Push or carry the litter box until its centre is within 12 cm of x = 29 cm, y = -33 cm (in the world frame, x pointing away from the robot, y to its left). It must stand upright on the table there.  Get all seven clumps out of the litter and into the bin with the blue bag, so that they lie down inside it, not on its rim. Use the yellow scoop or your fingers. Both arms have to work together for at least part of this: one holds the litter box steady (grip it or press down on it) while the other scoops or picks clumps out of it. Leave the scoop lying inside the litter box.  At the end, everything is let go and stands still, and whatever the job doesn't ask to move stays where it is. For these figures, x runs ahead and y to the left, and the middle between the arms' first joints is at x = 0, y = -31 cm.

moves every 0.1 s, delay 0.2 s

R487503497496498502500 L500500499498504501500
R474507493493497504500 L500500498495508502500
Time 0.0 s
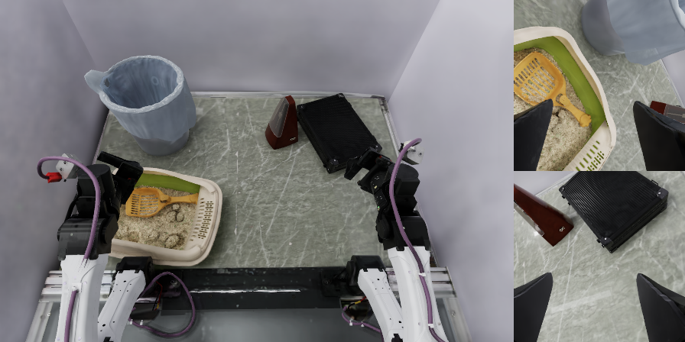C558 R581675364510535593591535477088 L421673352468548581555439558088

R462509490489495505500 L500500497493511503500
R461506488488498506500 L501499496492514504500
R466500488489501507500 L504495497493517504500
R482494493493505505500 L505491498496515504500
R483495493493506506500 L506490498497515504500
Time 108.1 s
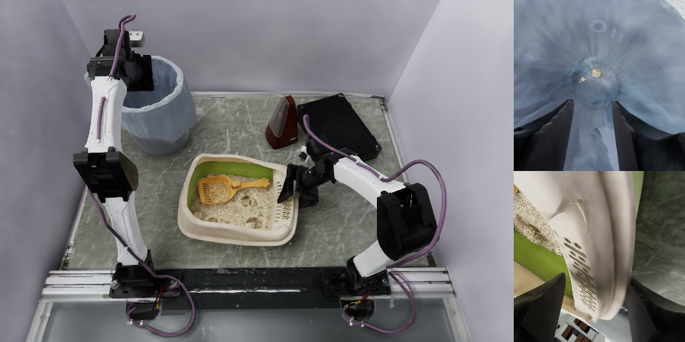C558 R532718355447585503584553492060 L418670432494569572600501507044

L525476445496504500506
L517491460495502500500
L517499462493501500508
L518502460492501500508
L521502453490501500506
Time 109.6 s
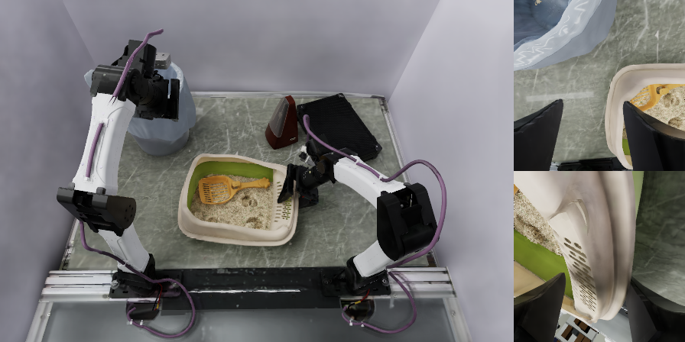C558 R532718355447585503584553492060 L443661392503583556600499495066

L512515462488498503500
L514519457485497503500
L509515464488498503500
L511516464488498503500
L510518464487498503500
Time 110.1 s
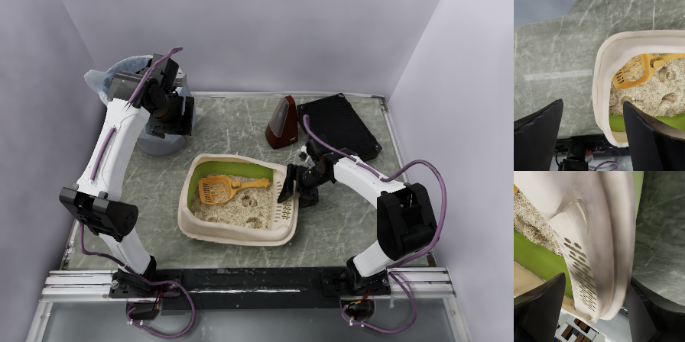C558 R532718355447585503584553492060 L453668380504591541600499492066

L513521459486498504500
L508515467489498504500
L510517466489498503500
L510518466488498503500
L512525462486498504500
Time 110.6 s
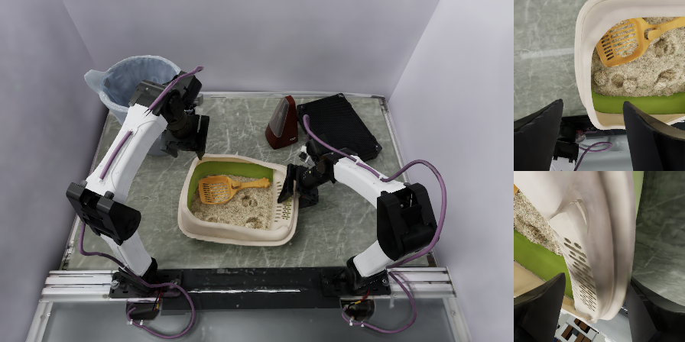C558 R532718355447585503584553492060 L461676370503596529600500491066

L510518468488498503500
L512520467488499502500
L512522467488498502500
L513530464485499503500
L510521472489499502500
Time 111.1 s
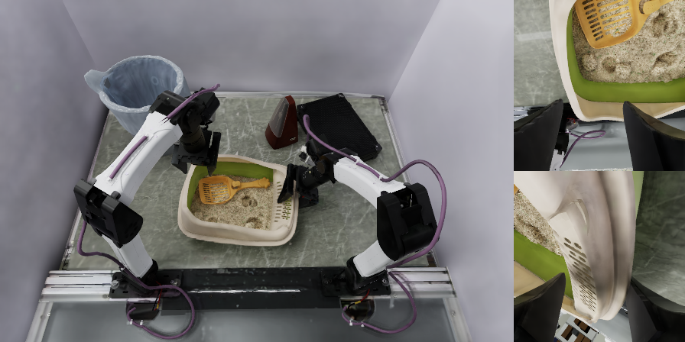C558 R532718355447585503584553492060 L466683362501599517600501491066

L513521474490499501500
L514525474490499501500
L515534470487499502500
L511527476489499502500
L513528477490499501500
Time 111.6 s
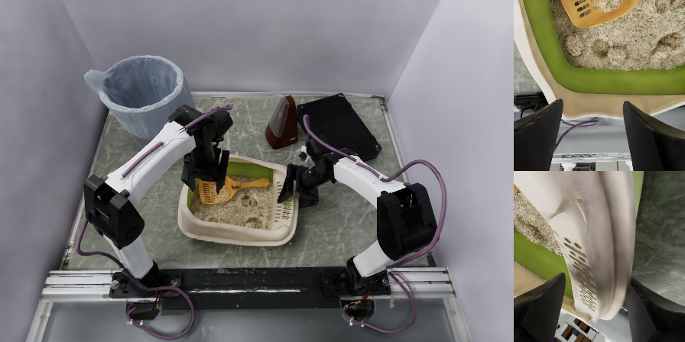C558 R532718355447585503584553492060 L472693353499600504600502491066

L512532478490499501500
L511537475489499502500
L509531479490499503500
L508528483492499502500
L504524487494499502500
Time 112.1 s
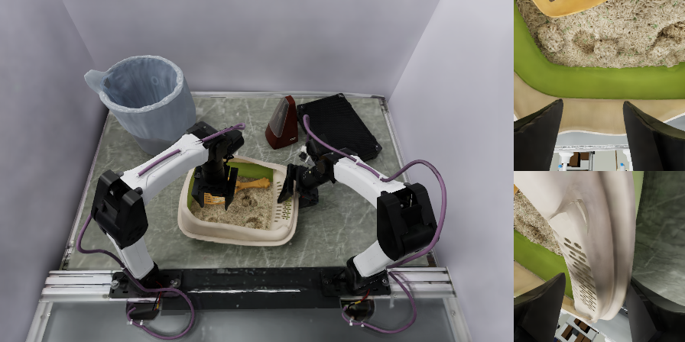C558 R532718355447585503584553492060 L477704346498600494599501490066

L501523487495499502500
L499521488495499502500
L499519489496500502500
L498516490496500503500
L498514490496500503500
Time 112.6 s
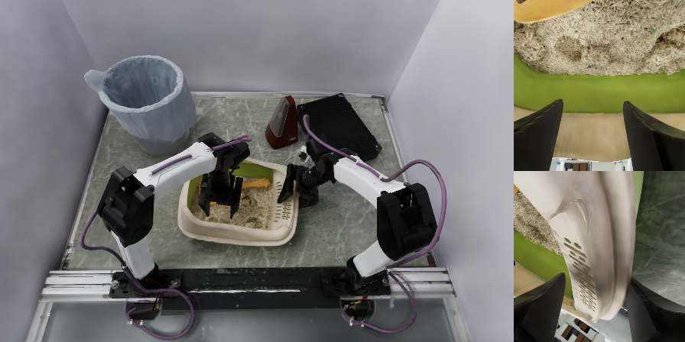C558 R532718355447585503584553492060 L480713343499599490600500490066

L497513489495500503500
L496513488495500503500
L495513488495500503500
L495510488495500504500
L495507489495500504500
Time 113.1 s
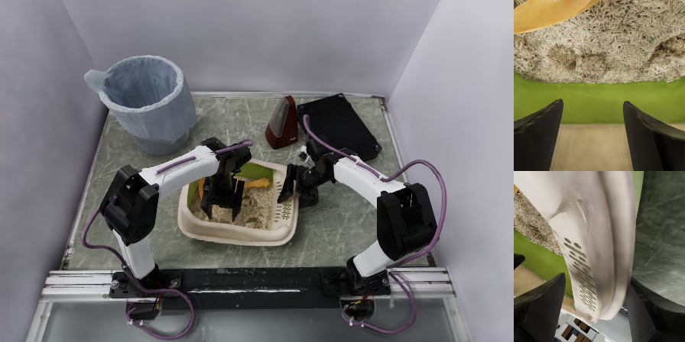C558 R532718355447585503584553492060 L481717343500599489600499490066

L494505490496500504500
L493503490496500503500
L493502490496500503500
L493502490496500503500
L493502490496500503500
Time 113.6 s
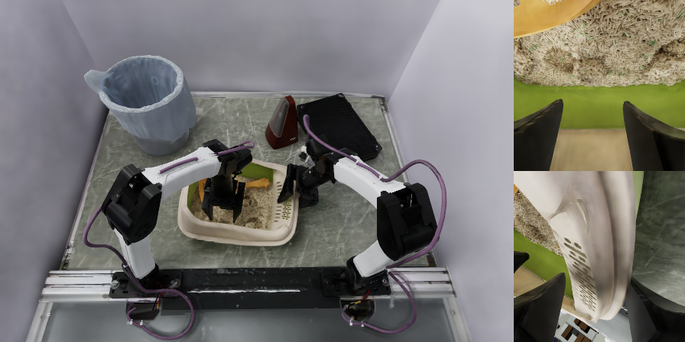C558 R532718355447585503584553492060 L482718342499599489600500490066

L494501492497500503500
L495500493497500503500
L497499495
L498499498
hold
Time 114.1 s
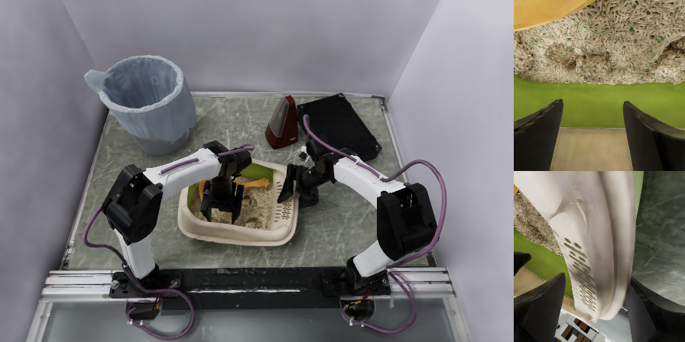C558 R532718355447585503584553492060 L480719340497599486600501490066

hold
hold
L501500502
L501499502
L501499502
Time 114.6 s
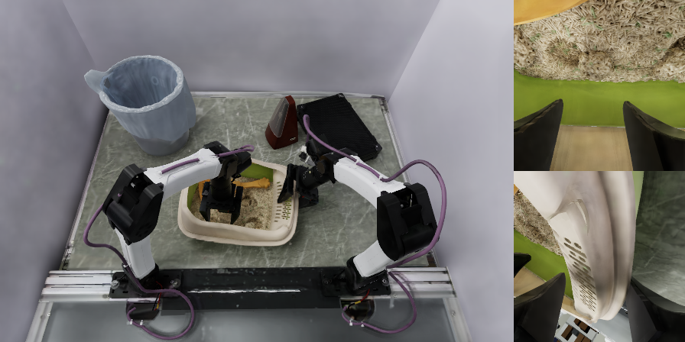C558 R532718355447585503584553492060 L480719339496599484599503490066

L502499502
L502499502
L502499502
L501514501504500499500
L501529500506500498500
L500533499507500498500
L500530501506500498500
L504522508507500497500
L504518510507500498500
L501518507505500499500
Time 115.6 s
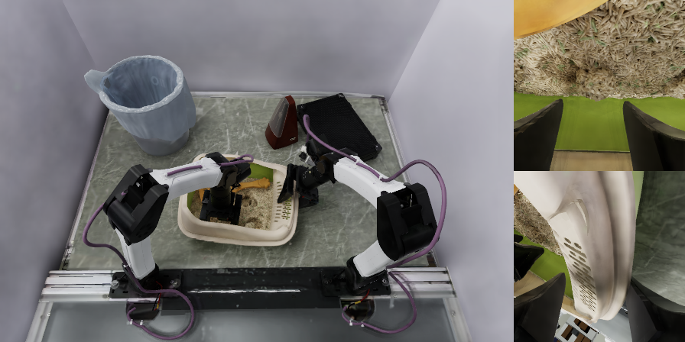C558 R532718355447585503584553492060 L479727337496599485599503490066

L499516504504500500500
L498514503
L498511502
L498509503
L496508502
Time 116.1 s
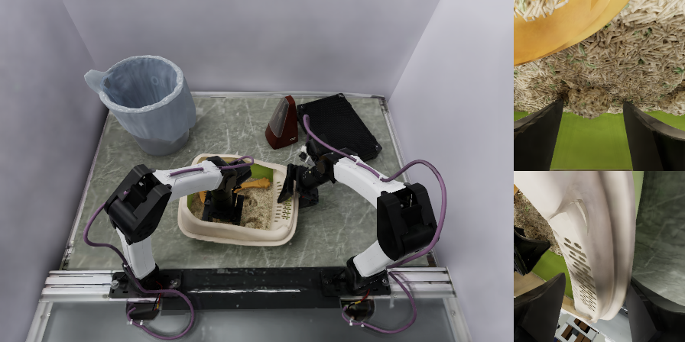C558 R532718355447585503584553492060 L481731338498599488599500490066

L496508501
L496507500501500502460
L496507500501500502460
L496505501501500502460
L497504501501500501467
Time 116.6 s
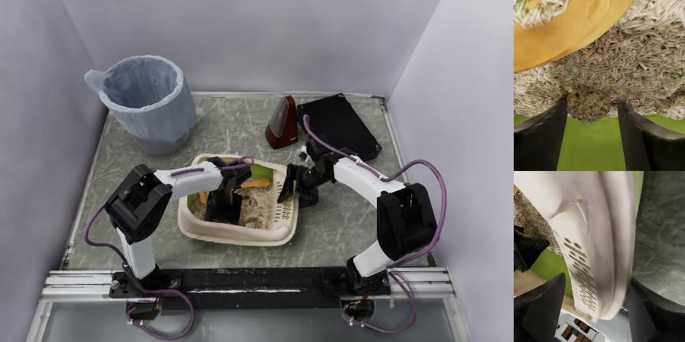C558 R532718355447585503584553492060 L481732338498599489599501490034

L497504501501500501467
L497503501501500501467
L497501500
L497499499
L497488499
L497478500
L497459501
L498440501
L501444501
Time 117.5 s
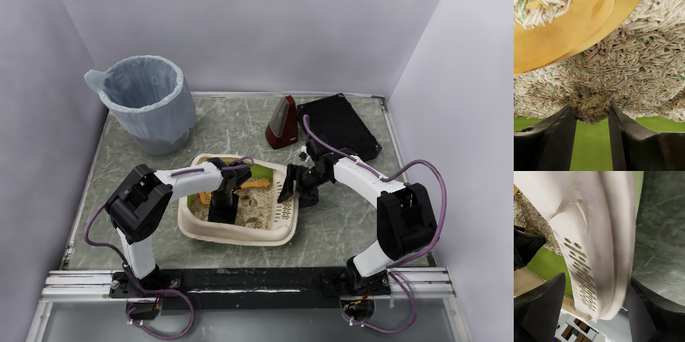C558 R532718355447585503584553492060 L480731338496599489599503490034

L502456500
L498474495
L498483494
L501485497
L502485499
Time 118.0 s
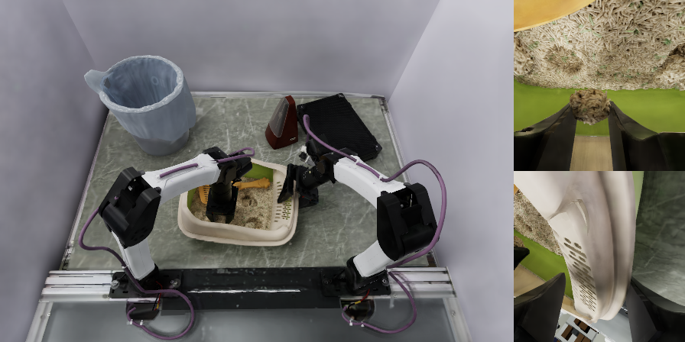C558 R532718355447585503584553492060 L480721339496599490599503490034

L503486500
L504488501
L503492500
L502497499
L502500499
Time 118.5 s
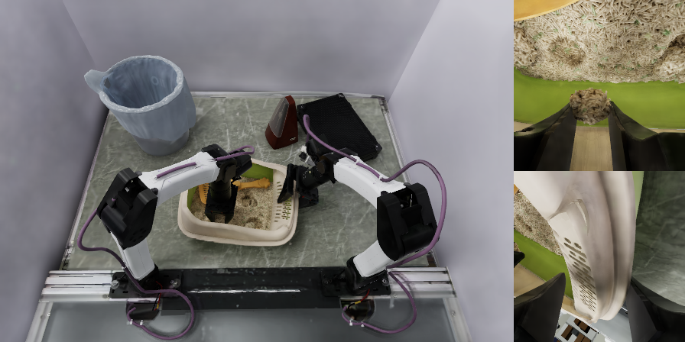C558 R532718355447585503584553492060 L480717339496600491599503490034

L502501499
hold
hold
hold
hold
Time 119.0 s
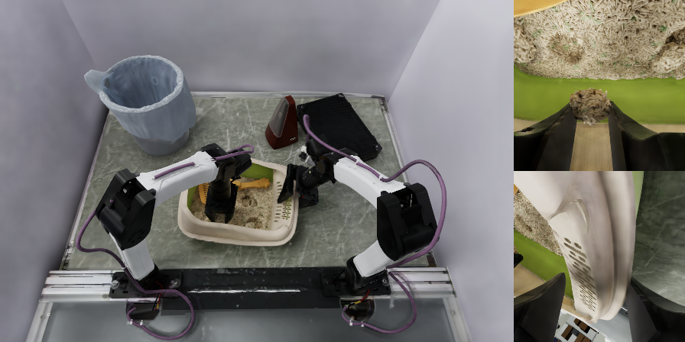C558 R532718355447585503584553492060 L480717339497599490599502490034

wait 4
L499490503
L497478504502500500490
L491458512505500500490
L482443517508499500490
L472434524512499500490
L462433529515499502490
L456438532516500504490
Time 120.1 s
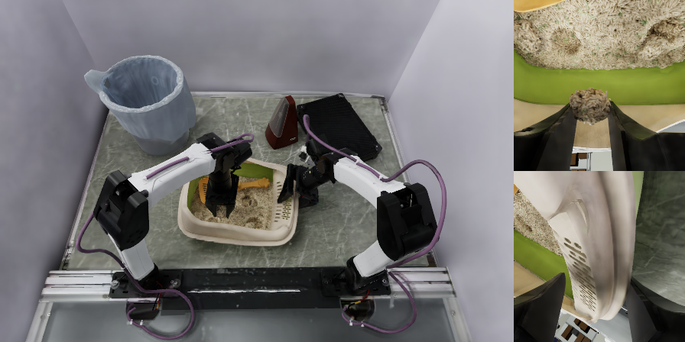C558 R532718355447585503584553492060 L481702344502600497600497492034

L453443534517501505490
L451449537518501506490
L450451540520502505490
L449453543522502505490
L449455546523502505490
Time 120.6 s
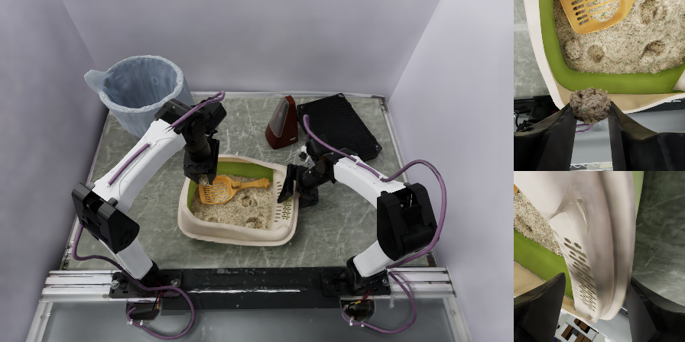C558 R532718355447585503584553492060 L468680359504598519600497496034

L454462544522502505490
L460468542520502505490
L466472541520502504490
L476478534517502503490
L476479538517501503490
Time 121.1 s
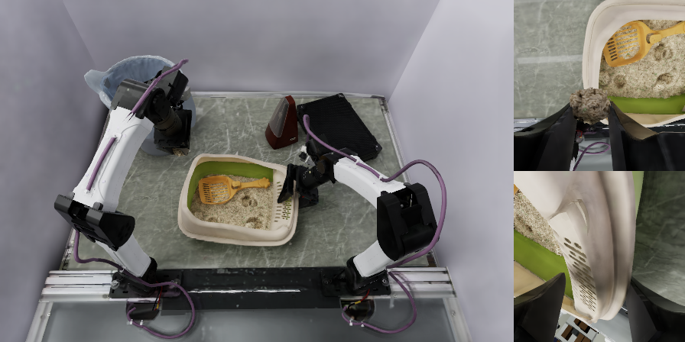C558 R532718355447585503584553492060 L453666372503592540600499497034

L475478541518501502490
L471475547520500502490
L477480541517500502490
L480483543516501501490
L481485547516502501490
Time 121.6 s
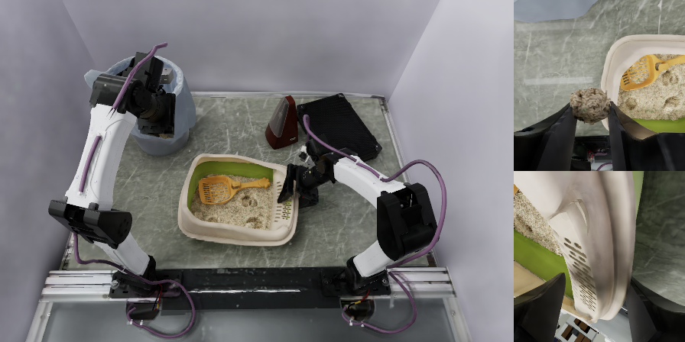C558 R532718355447585503584553492060 L444661381501585552600500498033

L476484554517501501490
L479486547515501501490
L481486548515501501490
L481487549514501501490
L477487555515500501490
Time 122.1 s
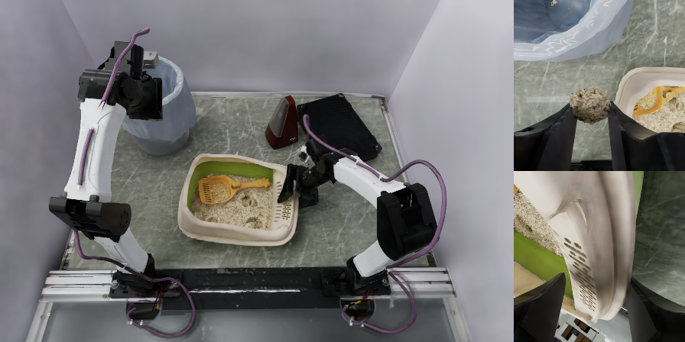C558 R532718355447585503584553492060 L436658393500578562600500500033

L480489548513500501490
L480494548512499502490
L481496549511500502490
L478497555512499502490
L480497547510499502490
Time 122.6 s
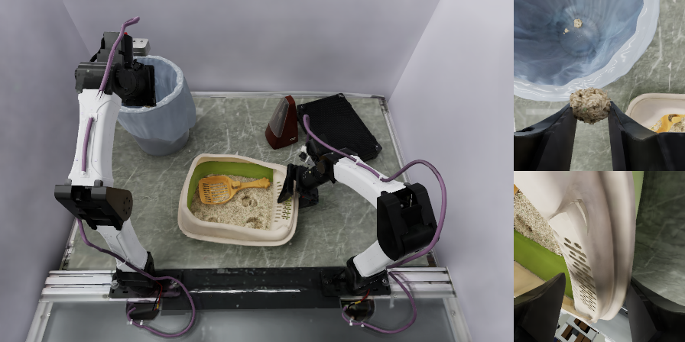C558 R532718355447585503584553492060 L430657406499573568600500502033

L481505544508499502490
L483508544507499502490
L482512548507499502490
L483509542507499502490
L484516539506499502490
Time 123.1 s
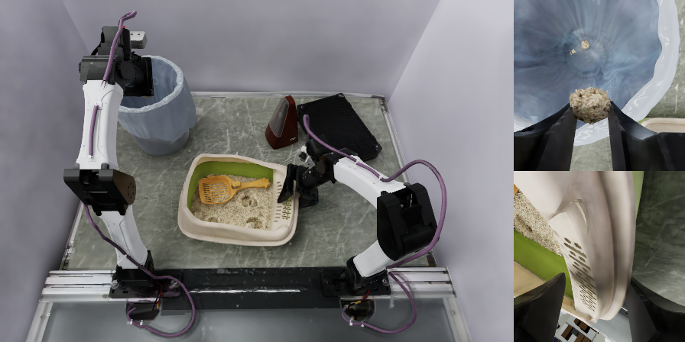C558 R532718355447585503584553492060 L424662420497572570600500505033

L485519536505499502490
L485522540505499502490
L486521536504499502490
L486527535503499501490
L486527532504499502490
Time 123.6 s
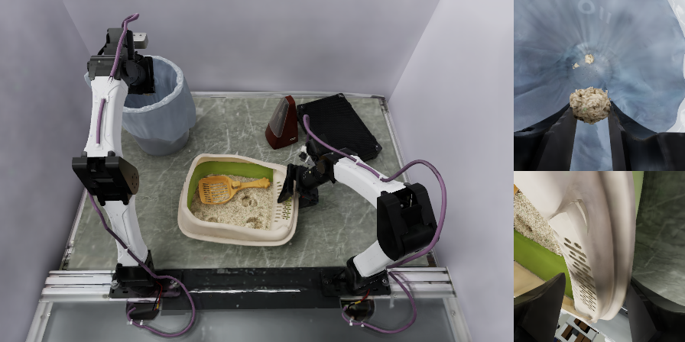C558 R532718355447585503584553492060 L421673429496573568600500506033

L486525533505499502490
L487523529505499502490
L488529527503500501490
L488530523502500501490
L489526522502500502490
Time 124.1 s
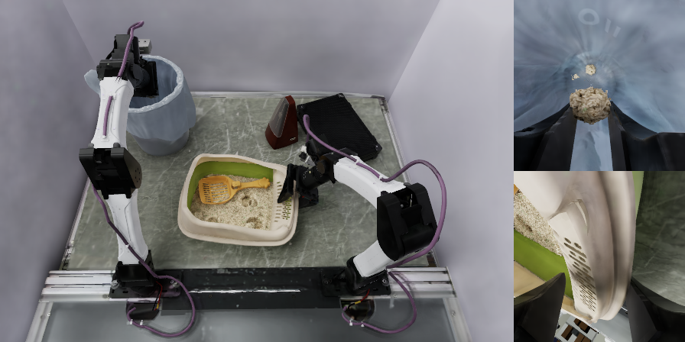C558 R532718355447585503584553492060 L420682436495574567600500507033

L489523520
L490520519502500502490
L490517517503500502490
L490515516503500502490
L490513516503500502490
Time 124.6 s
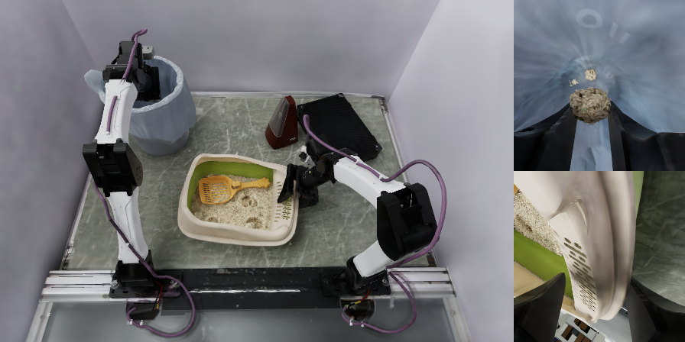C558 R532718355447585503584553492060 L419689438495576565600500507033

L490513515503500502490
L490516515
L490513513503500502490
L490510512503500502490
L490508511503500502490
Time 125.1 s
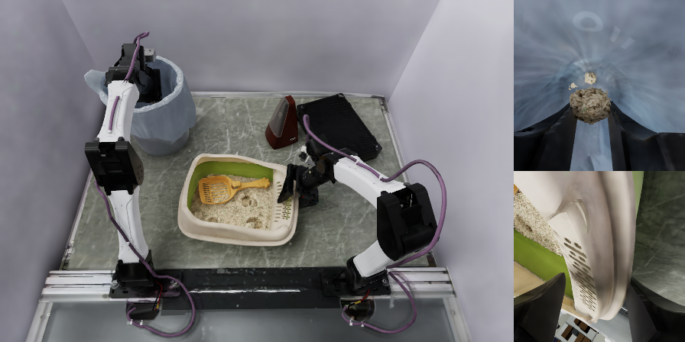C558 R532718355447585503584553492060 L419693440495576565600500507033

L490506511503500502490
L490506511503500502490
L490507511503500502490
L491506509503500502490
L494504507
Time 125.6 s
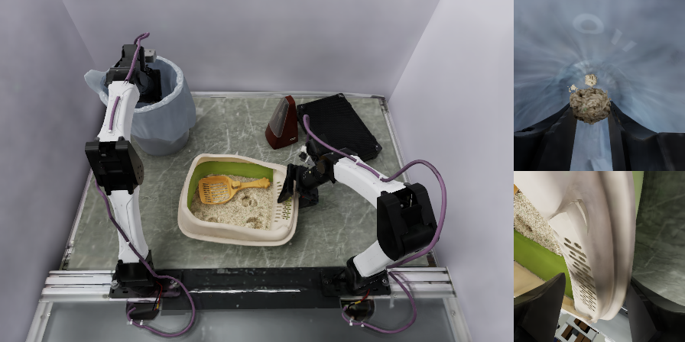C558 R532718355447585503584553492060 L419693441495576565600500507033

L498502504
L501498502
L502498500
L502500499
L502500498
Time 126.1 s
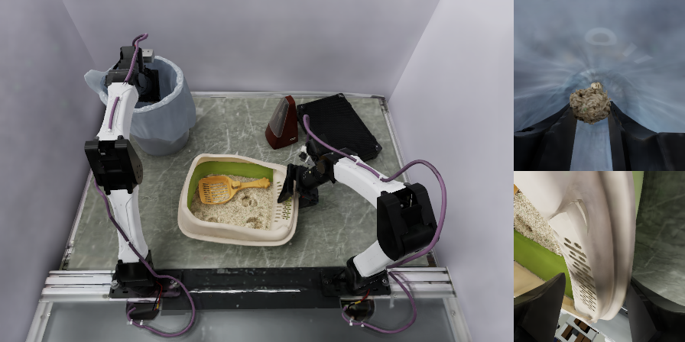C558 R532718355447585503584553492060 L416695443494574567600501507033

L502500498
L502499498
L502499499
L502497499
L501497499
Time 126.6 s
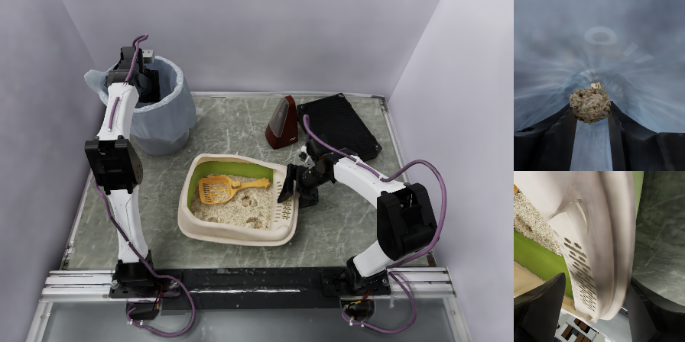C558 R532718355447585503584553492060 L416696443494574567600501507033

L502497499
L502497499500500499516
L501497499500500499516
L501497499500500500515
L501498499
L501498499
L500497499
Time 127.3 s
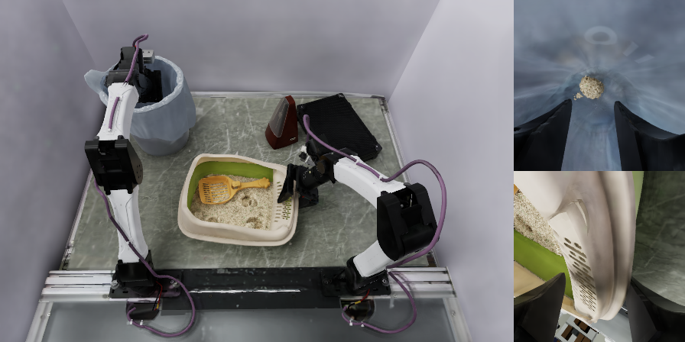C558 R532718355447585503584553492060 L416696443494574567600501507048

L500497499
L500484496501500500500
L500470492503500500500
L502450485506501500500
L503436477507501500500
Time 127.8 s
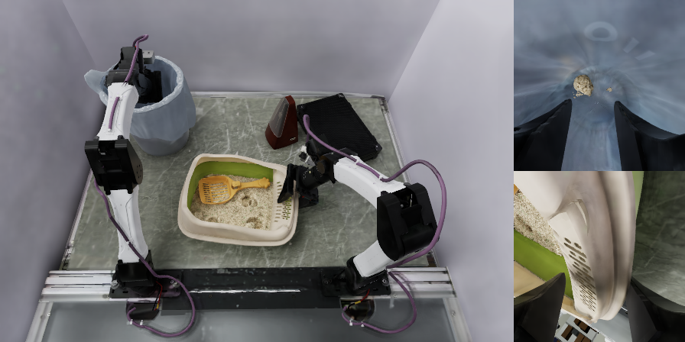C558 R532718355447585503584553492060 L417694442494575566600501507048

L508423467508502500500
L507434474508502500500
L509437470507502500500
L514448463504502500500
L521454455502503500500
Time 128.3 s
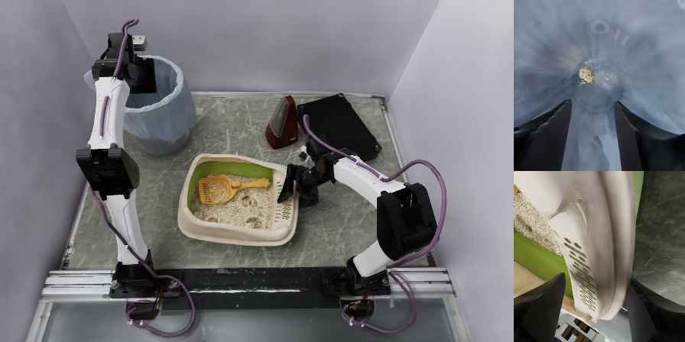C558 R532718355447585503584553492060 L417672434494569573600501507048

L526461451500503499506
L527469451499502499506
L524480455497501499500
L514497470495500499500
L513507471493499499506
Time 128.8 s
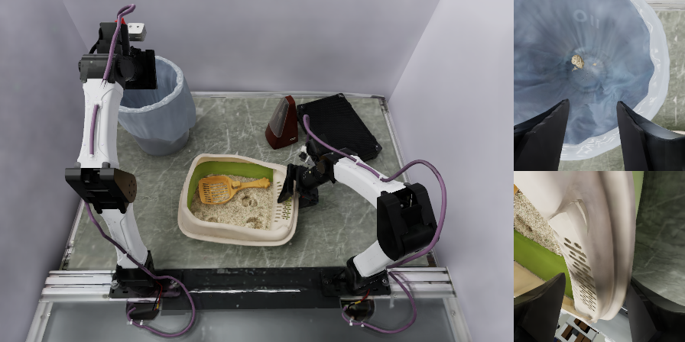C558 R532718355447585503584553492060 L428655418499565576600500501053

L516512470492498500506
L520511463491498500500
L515503471494498500500
L517503470495498499506
L517509469493497499506
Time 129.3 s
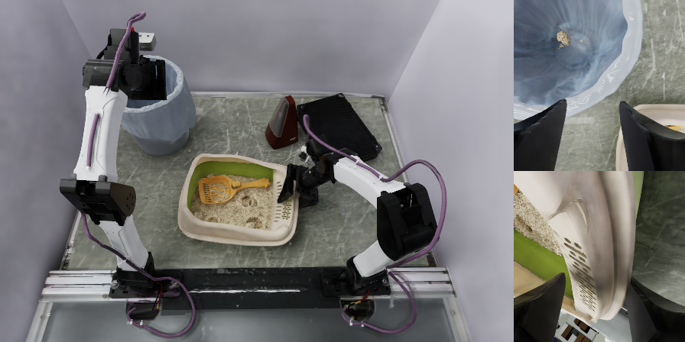C558 R532718355447585503584553492060 L435656408502571570600499498059

L520516465490497500500
L514513473492497500500
L517515474492498500500
L516519472491497500500
L519523468489497500500
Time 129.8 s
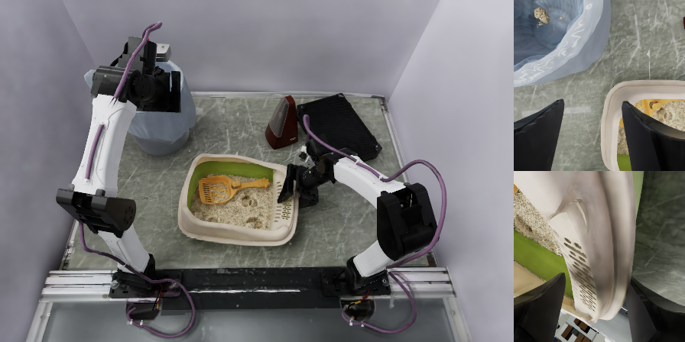C558 R532718355447585503584553492060 L445657397505575566600497495064

L514518475491497501500
L517518475491498501500
L516521475490497501500
L519526470488497501500
L513521476490497501500
